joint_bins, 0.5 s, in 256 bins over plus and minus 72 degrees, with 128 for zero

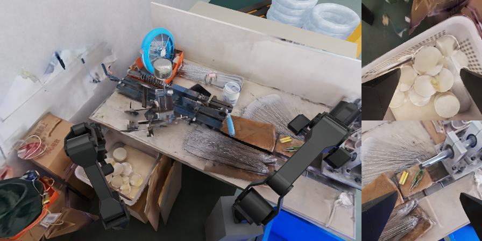R joints -53 69 76 -65 1 5, 170 -460 237, 30 -44 -85, -85 -53 -2, 86. L joints 20 121 56 -29 -19 -106, 263 386 -98, -17 27 -95, 81 59 3, 86. Camera -158 18 891, 56 -3 -83, -5 -100 1

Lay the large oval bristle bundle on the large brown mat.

104 131 136 122 126 119 255 130 148 137 130 128 113 255
